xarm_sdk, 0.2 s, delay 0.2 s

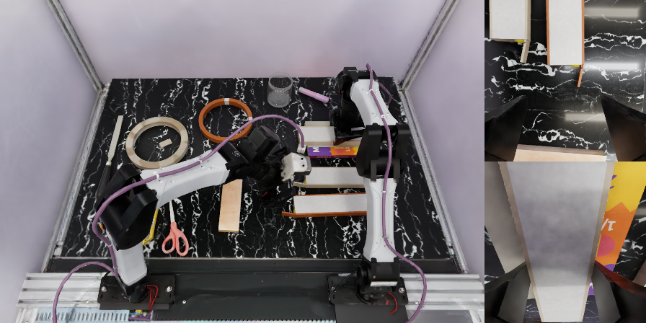R 488 -286 36, 1 -17 -99, -100 -3 0, 64. L 243 -85 122, 2 -72 -70, -100 -4 1, 86. Camera -174 7 949, 52 2 -85, 1 -100 -2
right.set_servo_cartesian([488.5, -286.0, 36.3, -180.0, -9.7, -88.4])
right.set_gripper_position(628)
left.set_servo_cartesian([242.8, -85.4, 122.2, 179.4, -45.7, -87.3])
left.set_gripper_position(846)

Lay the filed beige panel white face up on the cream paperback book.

right.set_servo_cartesian([488.2, -286.5, 36.0, -179.9, -9.7, -88.5])
right.set_gripper_position(225)
left.set_servo_cartesian([243.0, -81.1, 113.0, 178.9, -43.6, -85.9])
left.set_gripper_position(850)
